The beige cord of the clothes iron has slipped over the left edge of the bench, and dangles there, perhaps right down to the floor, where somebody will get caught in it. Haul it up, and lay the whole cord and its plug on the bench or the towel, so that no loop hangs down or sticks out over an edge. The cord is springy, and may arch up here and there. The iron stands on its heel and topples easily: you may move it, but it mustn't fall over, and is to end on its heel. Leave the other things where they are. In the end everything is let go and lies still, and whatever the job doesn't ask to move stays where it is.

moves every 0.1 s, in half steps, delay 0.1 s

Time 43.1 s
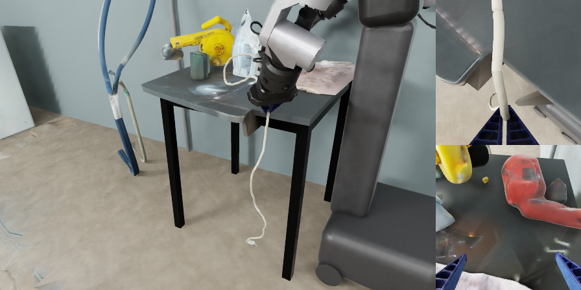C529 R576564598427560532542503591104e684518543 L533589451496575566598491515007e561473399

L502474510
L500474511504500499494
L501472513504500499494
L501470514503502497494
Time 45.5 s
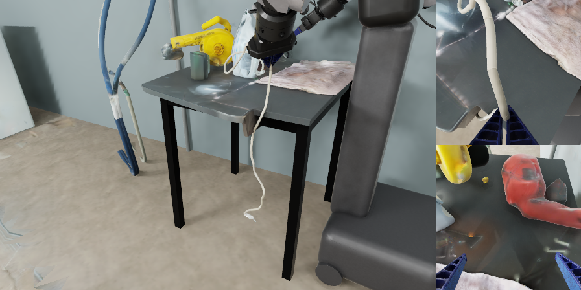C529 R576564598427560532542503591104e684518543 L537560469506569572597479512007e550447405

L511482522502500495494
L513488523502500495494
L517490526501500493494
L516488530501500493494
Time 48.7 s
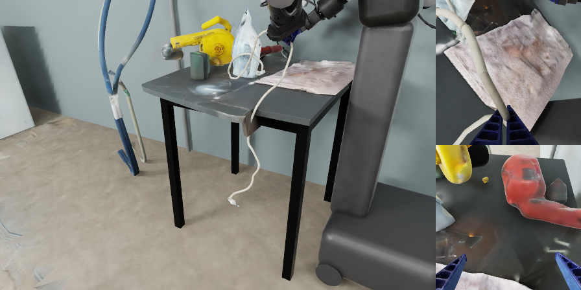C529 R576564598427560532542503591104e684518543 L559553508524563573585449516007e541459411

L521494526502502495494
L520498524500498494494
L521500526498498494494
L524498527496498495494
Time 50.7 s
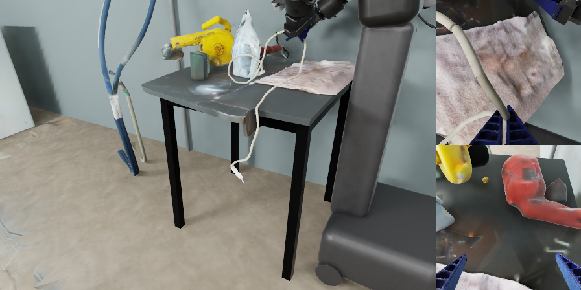C529 R576564598427560532542503591104e684518543 L575555531524571566574442535007e521463447

L519502527494496496494
L521500526494498496494e499530520
L519502527494496496494e503536514
L521500526496494495494
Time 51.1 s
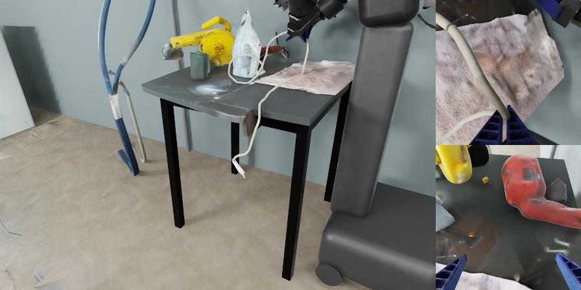C529 R576564598427560532542503591104e684518543 L578556536524574563572443540007e520467454

L518500523497496497494
L516502519497498497494
L514504520497498497494
L512504519497496497494e504526511
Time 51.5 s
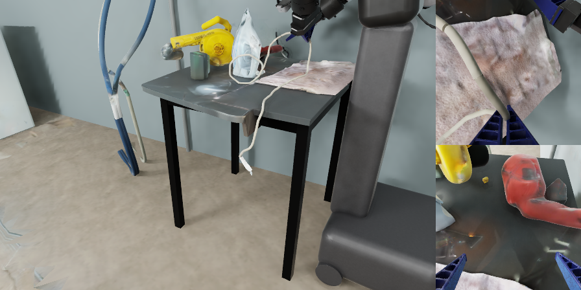C529 R576564598427560532542503591104e684518543 L581557540524575561569442544007e521471459

L511502517497498497494e505526507
L512502514496498495494
L510502513
L507502512497498499494
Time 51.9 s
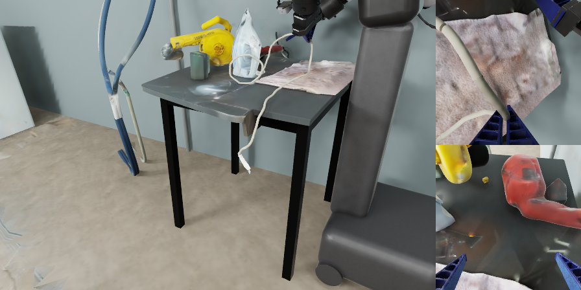C529 R576564598427560532542503591104e684518543 L583558543524577559567443547007e521474462

L509502512
L509500512499498498494e505514507
L508500510e503514503
L508500510497498497494
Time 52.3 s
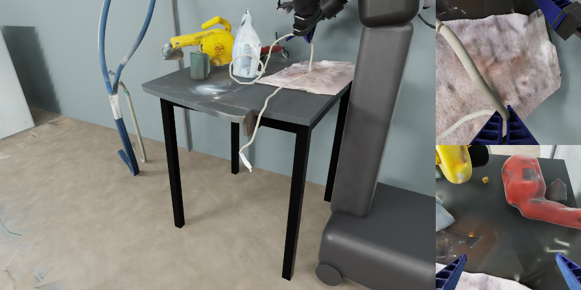C529 R576564598427560532542503591104e684518543 L584559545523578559566443549007e522476464

L508500510
L506500510
L507502508499498498494
L508500510
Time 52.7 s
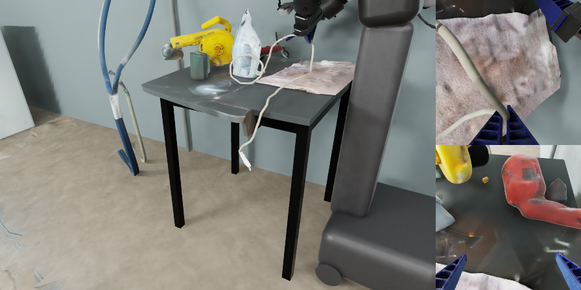C529 R576564598427560532542503591104e684518543 L585559546523578558565443551007e522477467

L510500509497498497494
L510500509
L506500510e503510507
L505500507e503510501
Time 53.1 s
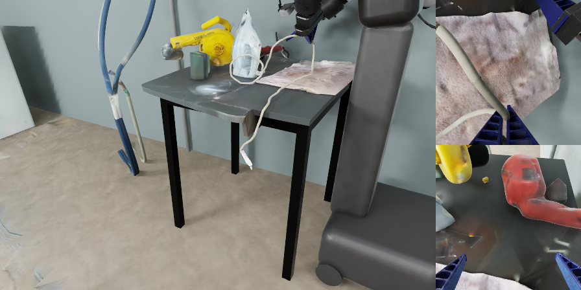C529 R576564598427560532542503591104e684518543 L586560548523579556564444553007e522478469

L505500502
L504498500
L504498500
L504498500
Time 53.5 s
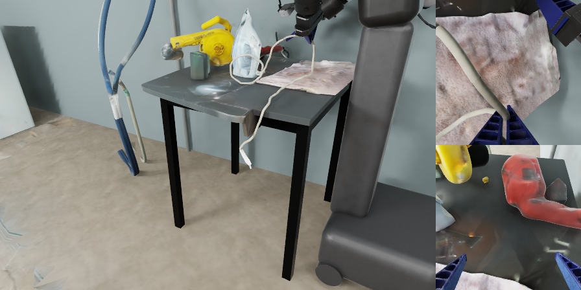C529 R576564598427560532542503591104e684518543 L586560548523579556563443553007e523479469

L504498500
L503498501
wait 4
L505508507495496498494
L509518512490492497494
L507524517490490497494
L503516512493494499494
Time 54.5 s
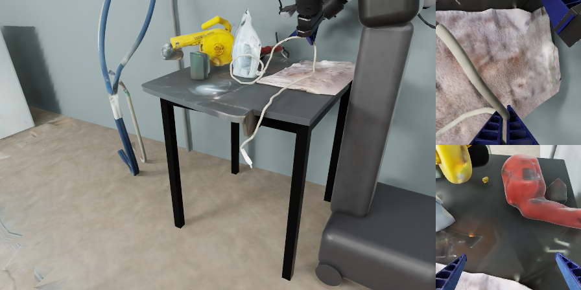C529 R576564598427560532542503591104e684518543 L588562550523581554561445557007e524480472

L502518510493494499494
L503522514492492497494
L504526516490490496494
L504526516490490497494
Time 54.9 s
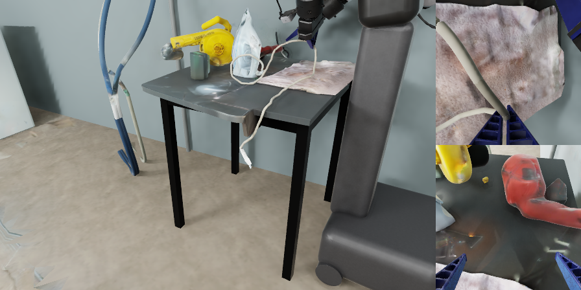C529 R576564598427560532542503591104e684518543 L590566552523583550557447563007e526482477

L504524516490490497494
L504516509493492499494
L500518511496494500494e510518509
L501524513495494498494
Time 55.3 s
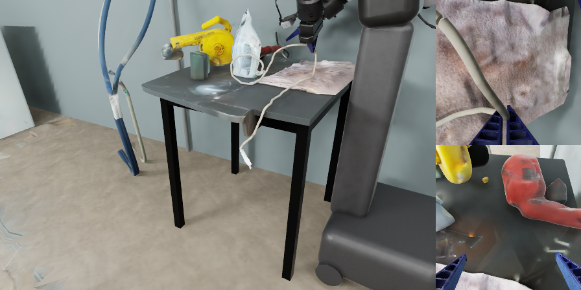C529 R576564598427560532542503591104e684518543 L591570554521586546552450569007e528485482

L503528512492494497494
L503526514495494498494
L503526514495494498494
L504526509495496498494
